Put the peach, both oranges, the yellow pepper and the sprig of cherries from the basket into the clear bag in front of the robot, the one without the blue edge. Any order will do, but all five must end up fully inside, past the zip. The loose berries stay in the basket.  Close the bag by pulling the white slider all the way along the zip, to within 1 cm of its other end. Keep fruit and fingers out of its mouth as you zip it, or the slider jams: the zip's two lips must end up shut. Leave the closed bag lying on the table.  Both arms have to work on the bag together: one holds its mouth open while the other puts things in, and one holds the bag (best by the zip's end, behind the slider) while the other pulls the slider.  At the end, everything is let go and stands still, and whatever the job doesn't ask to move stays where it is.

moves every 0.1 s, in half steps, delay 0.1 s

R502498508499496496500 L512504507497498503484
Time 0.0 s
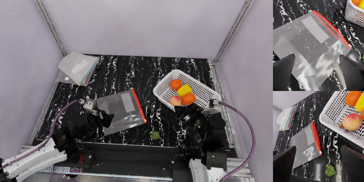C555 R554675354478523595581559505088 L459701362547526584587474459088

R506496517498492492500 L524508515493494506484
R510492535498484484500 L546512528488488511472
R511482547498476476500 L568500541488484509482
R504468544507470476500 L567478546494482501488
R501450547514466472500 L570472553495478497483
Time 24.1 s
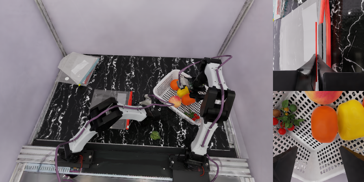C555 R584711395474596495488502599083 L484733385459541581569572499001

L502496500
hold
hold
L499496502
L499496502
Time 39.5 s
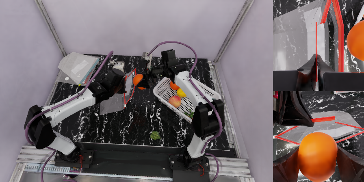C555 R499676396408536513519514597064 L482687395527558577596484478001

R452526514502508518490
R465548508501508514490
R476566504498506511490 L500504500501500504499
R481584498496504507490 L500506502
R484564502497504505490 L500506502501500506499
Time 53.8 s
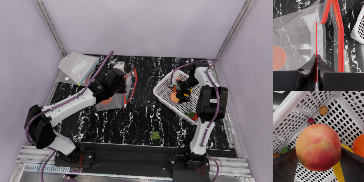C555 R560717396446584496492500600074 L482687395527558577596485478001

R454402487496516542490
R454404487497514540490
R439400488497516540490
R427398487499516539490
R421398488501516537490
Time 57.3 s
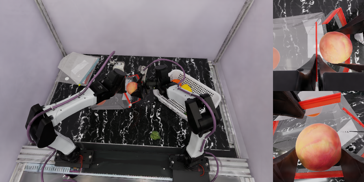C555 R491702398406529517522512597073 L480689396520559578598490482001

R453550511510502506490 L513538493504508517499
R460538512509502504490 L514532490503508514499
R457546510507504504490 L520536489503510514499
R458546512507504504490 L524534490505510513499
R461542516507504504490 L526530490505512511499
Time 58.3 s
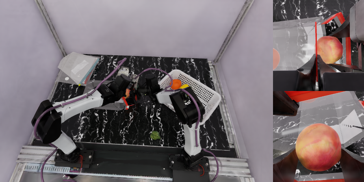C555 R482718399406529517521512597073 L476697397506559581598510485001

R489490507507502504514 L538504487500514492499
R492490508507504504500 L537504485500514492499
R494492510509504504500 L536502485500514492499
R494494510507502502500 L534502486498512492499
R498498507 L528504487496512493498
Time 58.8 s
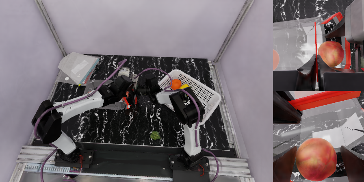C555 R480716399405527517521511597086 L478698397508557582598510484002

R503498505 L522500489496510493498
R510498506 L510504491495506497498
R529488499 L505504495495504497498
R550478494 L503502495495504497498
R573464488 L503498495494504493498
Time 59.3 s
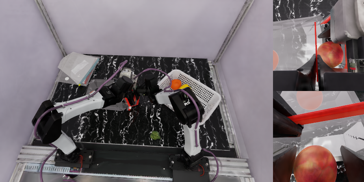C555 R480716398405527516520511597086 L481698396513557581598507480002

R592448488503502497500 L500490498496500493498
R591448494505504497500 L488486501499494494498
R594448496504506491500 L472482503497488497498
R594452490501504487500 L462476505497484497498
R595454485500504482500 L452472505498482499498
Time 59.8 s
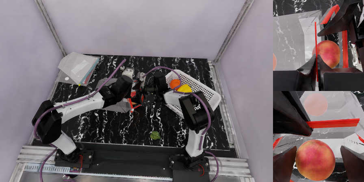C555 R491707395404525515518509598086 L488696394526558577595496470002

R604448489501506479500 L443472510498478500499
R609446492502506475500 L433478512497474503499
R613446499504508472500 L427486513493472504499
R625462507505510468500 L419496515490470509499
R637480512506510464500 L411506513486470512499
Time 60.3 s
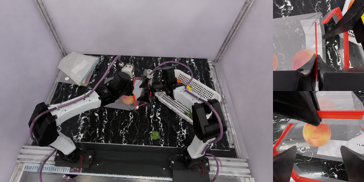C555 R507696394408535517519502598086 L491689393536555575593484467001

R611494492500500467500 L428490517493472506499
R597514485496494466500 L439480519499474504499
R586522481494488468500 L446472523505474503499
R585530486494488468500 L447470529507474502499
R563526481494488477500 L446470532507474504499
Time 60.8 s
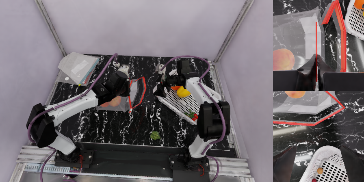C555 R527697399417552522522493597087 L489690391536560571593480469001

R568522482497488478500 L446472534510474506499
R569516486499488478500 L446474534510474508499
R577514496500488475500 L447474535510474508499
R560510492500490482500 L447474535511474510499
R564512491499490480500 L450476533511476510499
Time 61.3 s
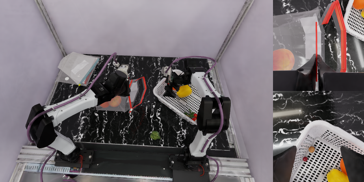C555 R540702401426564521519489598087 L488689391536560571593479470001

R564512491498488476500 L459484526511480510499
R567510496500488473500 L469492518508484508499
R576512500501488469500 L477498514506488509499
R582516499500490465500 L484502510504490507499
R567510494499490469500 L489502507503494505499
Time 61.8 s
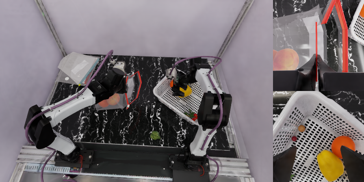C555 R556707405440577522512482598087 L483686395528558576596482478001

R569510498500490467500 L495502503
R569510498500490467500 L499502502
R565508497499490471500
R561508498500492473500 L502504500
R550506494499492478500 L504504499
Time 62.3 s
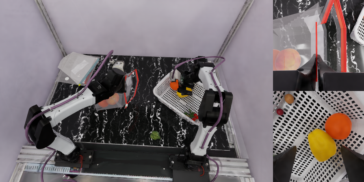C555 R568711408456587523505477597087 L482686395526558577597484480001

R540502495497492480500 L504504499
R534498496498492484500 L502504500
R528496497499494488500 L502504500
R521494495498496492500
R517492496501496494500 L502502500
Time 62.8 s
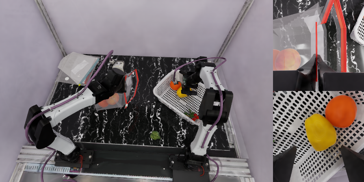C555 R576713409468592522499476597087 L482686395526558577597484480001

R514494497501496496500
R514494499501496496500
R516496496499496496500 L504502499
R511496493 L502502500
R504496493
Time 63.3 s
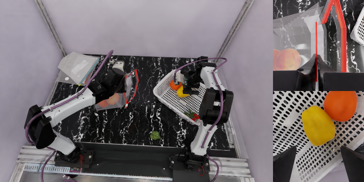C555 R579713410472593524497474597087 L482686395526558577597484480001

R500492492
R496490493 L504502499
R496488493 L504504499
R496488493
R494490491
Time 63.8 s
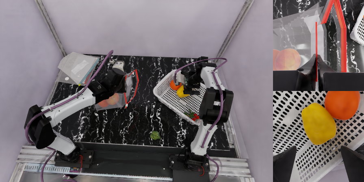C555 R580714411474593524496474597087 L482686395526558577596484479001

R493494489
R491498488497498505500
R491498490
R493496496
R495496497
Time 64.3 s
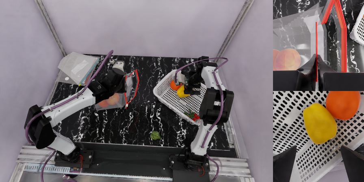C555 R580713410472593522495476597087 L482686395527558577596483479001

R498496499
R500496498
hold
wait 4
R500502500502498493500
R502508501505496488500
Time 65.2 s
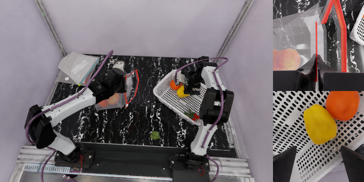C555 R580713410471593522495475597087 L482686395527558577596483479001

R505520505510492475500
R513528511517490461500
R511540522520488456500
R512544534522488456500
R514550548521492466500
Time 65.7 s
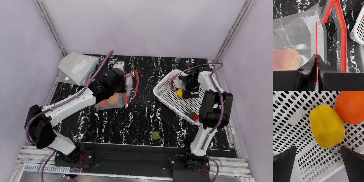C555 R579718407482595524487473596087 L482686395527558577596483479001

R515556552517496475500
R512556551512498483500
R508564543507500488500
R504568532502500491500
R500564525500500492500
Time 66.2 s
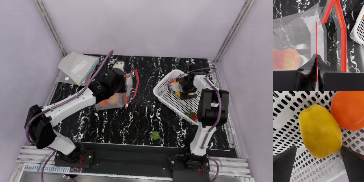C555 R581726413490594532482467593087 L482686395527558577596484479001

R499550521500500492500
R499542515501500494500
R500532510499500494500
R502530508499500494500
R501528506497500495460
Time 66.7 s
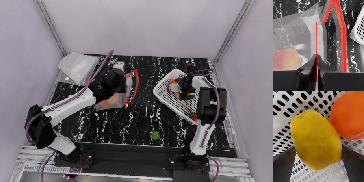C555 R580729415491594533481466592087 L482687395527558577596484479001

R501530506497500495460
R501528504497500495460
R500526502497500495460
R501526498495500497460
R501526496494500499460
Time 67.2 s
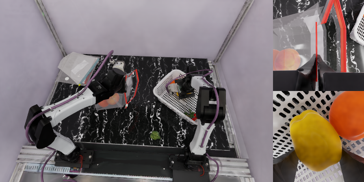C555 R580730417493594534480465592072 L482687395527558577596484479001

R501526496494500499490
R501526496494500499490
R501516494494500499490
R500504492494500499490
R502480489494500499490
R503456485494500499490
R503446485494500499490
R503438487
R503440495
R504444499
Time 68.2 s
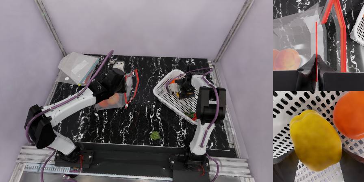C555 R580728414493595529480470593072 L482687395527558577596484479001

R503448503506500501490
R503450505508500500490
R504450507508500500490
R504450509508500500490
R504454509508500500490
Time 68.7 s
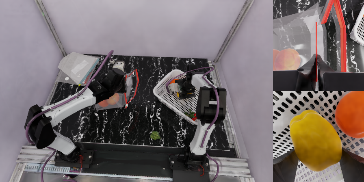C555 R580726414493596529480471594072 L482687395527558577596484479001

R504468507506502501490
R502492500
R501508496
R499512496
R500510498
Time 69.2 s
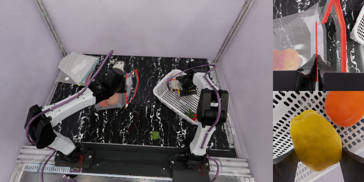C555 R580721415493594532480467592072 L482687395527558577596484479001

R500510498
R500510500
R500510500
R500510500
R500510500
R500510498
R500510500
R500508500
R500506500
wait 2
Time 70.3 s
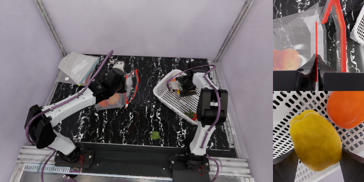C555 R580722414493595531480468593072 L482687395527558577596484479001

hold
R489492497499502504490
R480484493496504509490 L498502499
R457468484490508519490
R439450476484512528490
R441450477488510526490
R428450468482510529490
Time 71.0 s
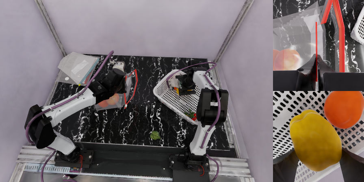C555 R576717414485595529488469594072 L482687395526558577596484479001

R422452457477510532490
R429448460478510530490
R421442462479512534490
R416446452476512537490 L500496500
R425452454477512532490 L500496502
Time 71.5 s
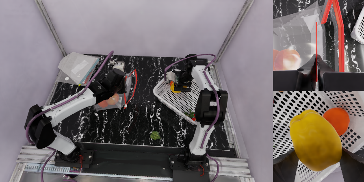C555 R565709410471593522500477597072 L482688395526558577597484479001

R419448454477512534490 L500496502
R416444452476512537490 L502496500
R424448457477510534490 L502496500
R418440458476512537490 L502496500
R415440457474512539490 L500496502
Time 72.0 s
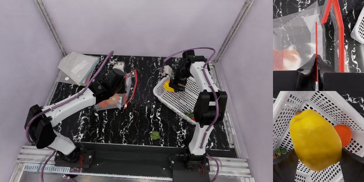C555 R554701406457589517510486599072 L482688395526558577597484479001

R425450461475510535490 L500496502
R420450460474510537490 L500496502
R418448460471512540490 L502496500
R430456465475510535490 L502496500
R424446467476510539490 L500496502
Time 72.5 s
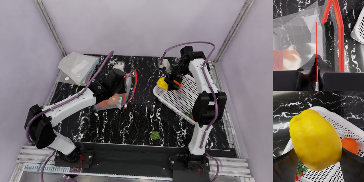C555 R542692402440579512520501598072 L482688395526558577597484479001

R419442464473512541490 L500496502
R431446469477510534490 L500496502
R425440469478510538490 L502496500
R420434466477512541490 L502496500
R431442471482508535490
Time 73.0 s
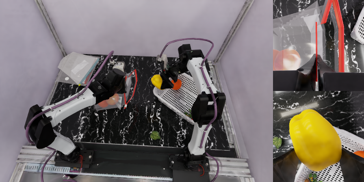C555 R533686399428569508526515595072 L482688395526558577597484479001

R426430473483510539490 L500496502
R421420472484510543490
R432426473489508538490
R425422469489510540490
R417420471488510542490
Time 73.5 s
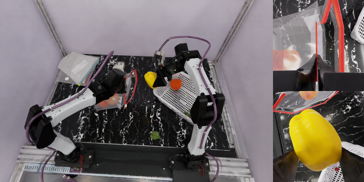C555 R521679396417555507530534589072 L482688395526558577597484479001

R430432476490508535490
R419438489492508537490
R413448498493508539490
R419460499494508534490
R411462505496506534490
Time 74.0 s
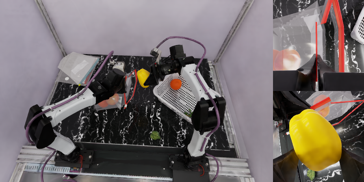C555 R508676394409540509530550581072 L482688395526558577597484479001

R409458514498508535490
R431456511503506528490
R446462507508504523490
R461468507511502518490
R472502503512500514490
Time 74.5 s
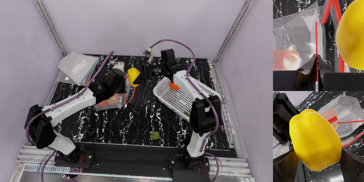C555 R497676397405529512528558577072 L482687395526558577596484479001

R478530495511498510490
R484554494510498506490
R486564495512498505490
R485546499514498505490
R484556502514498505490 L500500500
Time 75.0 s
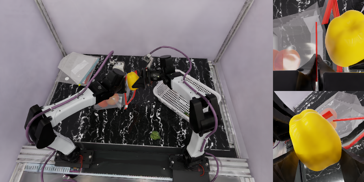C555 R496686396405527513527559576072 L482687395526558577596484479001

R484566502511498503490 L500502500499500502499
R486560501511498503490
R482570500509498502490 L500504500
R476572502509498502490 L500506500500500502499
R478564501506498501490 L504504501
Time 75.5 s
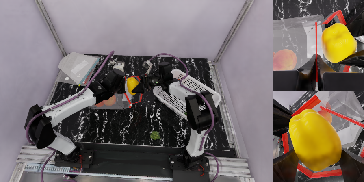C555 R494696396404525513525557578072 L481688395524559577597487479001

R467572502 L510512500500502502499
R462572503 L516518500502502501499
R461568501 L522520499502502500498
R461566499 L531522499501504498498
R463558499499504494490 L538516497501506494498
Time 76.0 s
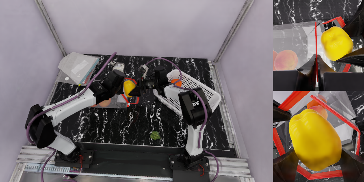C555 R489706398403523511522555580072 L476691396515560578598499482002

R467552500499504496490 L542512496502506491498
R467548498 L546510495503508489498
R470542497 L550506494503508485498
R474534496 L554502495504510483498
R475530498 L557500497504510481498
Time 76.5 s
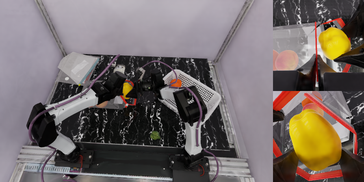C555 R485711399403523512523556580072 L473694396510561578598506483002

R475530498 L559500496504510481498
R473532498 L561500496504510481498
R473530498 L561498496503510479498
R477524497 L561496496505512478498
R479520497 L563492495505512476498
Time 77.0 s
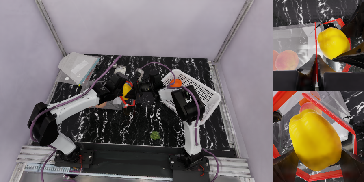C555 R483714399403523512523556580072 L473695396507562578598509484002

R481516496 L565488495504512474498
R483514498 L565488497504512474498
R483514498 L565486497504512474498
R483514498 L563486497504510474498
R484514500 L559486498504510474498
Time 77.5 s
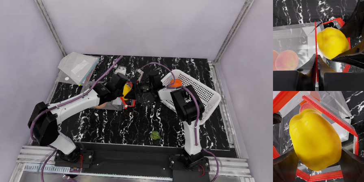C555 R483714398403523511522556580071 L474696395508562578598509482002

R485516499 L548482503505508476498
R488516501501504496490 L542482504505508478498
R488516501 L542482502505508478498
R488516501 L540482503505508478498
R487516499 L540482503503508479498
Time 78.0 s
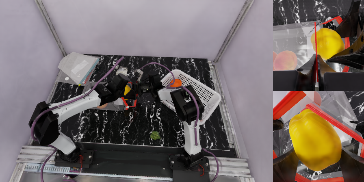C555 R483714398403523511523556580071 L475696395509561578598508482002

R487516499 L540482503503508479498
R487516499 L539482501503508479498
R487514499507500494490 L539482501503508479498
R485514497515498494490 L539482501503508479498
R485512497529496491490 L539482501504508481498
R483512498541492490490 L537482501504508481498
R485510496543492490490 L535482500502508483498
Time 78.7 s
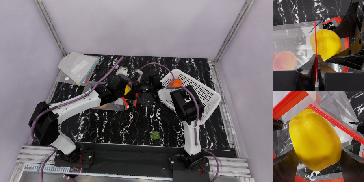C555 R482714398403523511522552583071 L476696395510561579598506483003

R487508499543494490490 L531486499501508485497
R495506503533498492517 L521492495498508490497
R497506503523500492517 L515494494499506494497
R496506501515502494516 L513496493497506495497
R499512504511504493500 L512500491496508499497
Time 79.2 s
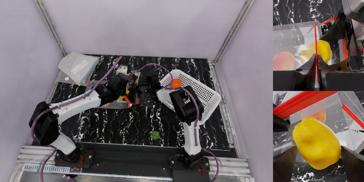C555 R480714397403523509517538591084 L479694397514557581599500484004

R499514502509506494500 L510502489496510499497
R499514502507506494500 L509502487496510501497
R499514502507506494500 L509502487494510501497
R502514501507506494500 L509502487494510501497
R506512501507506494500 L509502487494510501497
